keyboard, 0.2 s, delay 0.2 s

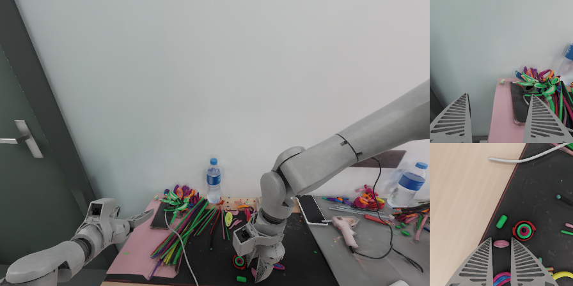R 125 597 296, -8 100 -3, -38 0 93, 35. L -293 519 457, 8 47 88, 100 0 -9, 119. Base. Camera 615, 0 46 89, 100 0 0

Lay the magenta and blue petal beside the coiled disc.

R> d1 r1 s1 z5 L> x1
